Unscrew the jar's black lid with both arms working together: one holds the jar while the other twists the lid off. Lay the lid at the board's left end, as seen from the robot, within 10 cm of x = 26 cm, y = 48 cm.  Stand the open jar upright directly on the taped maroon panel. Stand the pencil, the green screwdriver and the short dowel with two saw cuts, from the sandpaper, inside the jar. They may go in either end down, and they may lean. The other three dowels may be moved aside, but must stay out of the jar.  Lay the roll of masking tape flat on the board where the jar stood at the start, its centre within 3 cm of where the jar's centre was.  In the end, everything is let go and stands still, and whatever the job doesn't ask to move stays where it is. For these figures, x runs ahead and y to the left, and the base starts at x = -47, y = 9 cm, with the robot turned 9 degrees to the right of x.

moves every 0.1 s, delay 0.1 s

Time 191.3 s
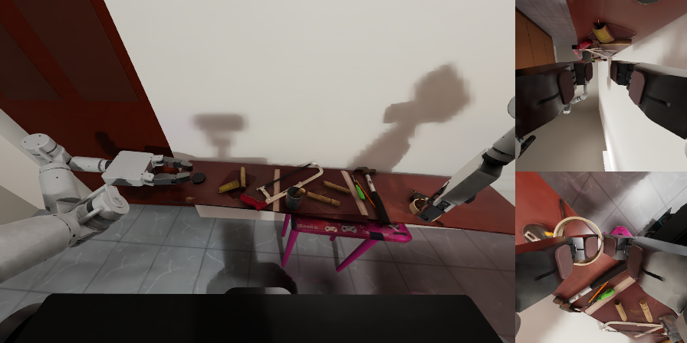C544 R660644332500600500420500440014e661493260 L432626374598520508493496600047e377612304 E500545

hold
hold
hold
hold
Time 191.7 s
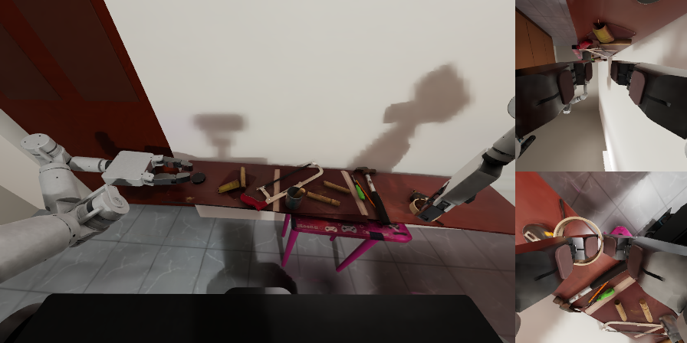C544 R660644332500600500420500440014e661493260 L432626374598520508493496600045e377612304 E500545

hold
hold
hold
hold
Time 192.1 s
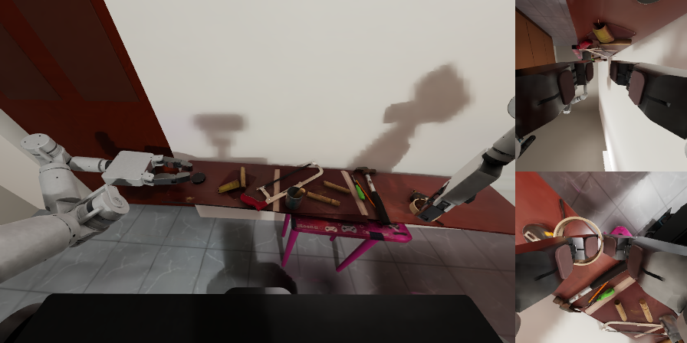C544 R660644332500600500420500440014e661493260 L432626374598520508493496600043e377612304 E500545

L500500500500500500505
hold
hold
L500500500500500500506
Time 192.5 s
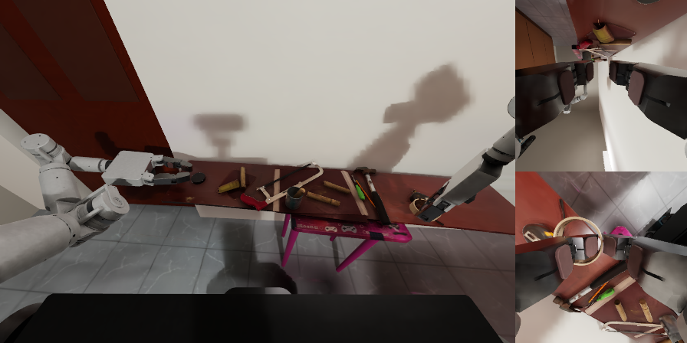C544 R660644332500600500420500440014e661493260 L432626374598520508493496600044e377612304 E500545

hold
hold
L500500500500500500506
hold
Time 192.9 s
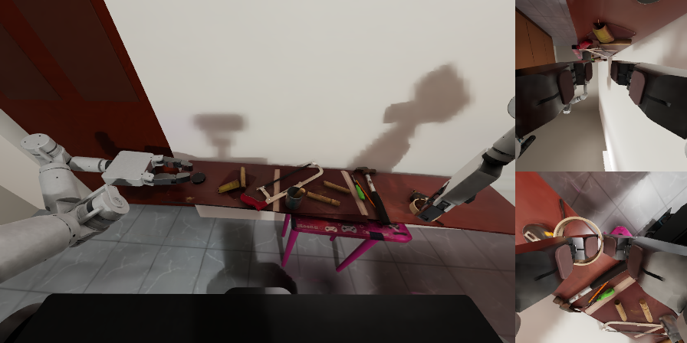C544 R660644332500600500420500440014e661493260 L432626374598520508493496600047e377612304 E500545

hold
L500500500500500500506
hold
hold
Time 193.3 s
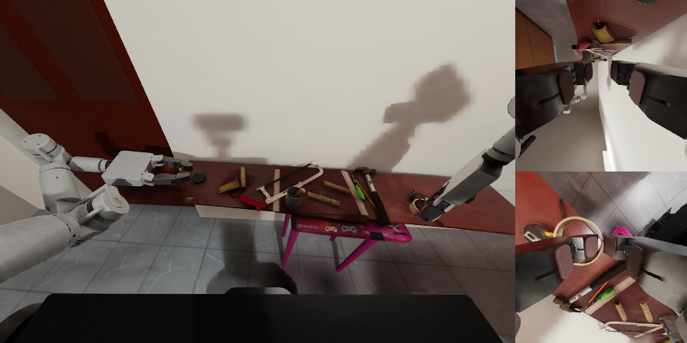C544 R660644332500600500420500440014e661493260 L432626374598520508493496600044e377612304 E500545

L500500500500500500505
hold
hold
hold
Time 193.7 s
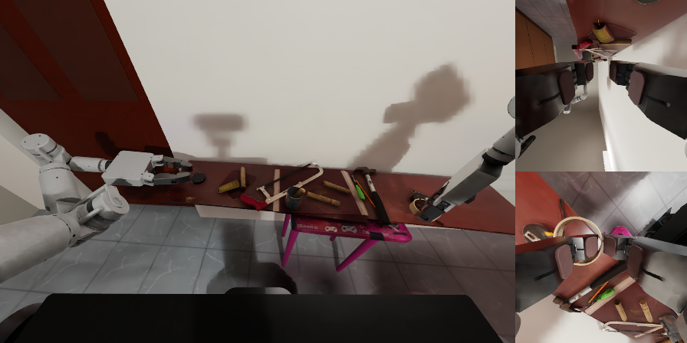C544 R660644332500600500420500440014e661493260 L432626374598520508493496600044e377612304 E500545

hold
hold
hold
hold
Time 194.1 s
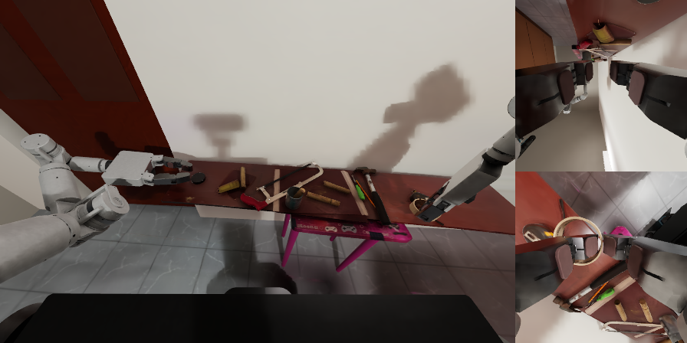C544 R660644332500600500420500440014e661493260 L432626374598520508493496600046e377612304 E500545

hold
hold
hold
hold
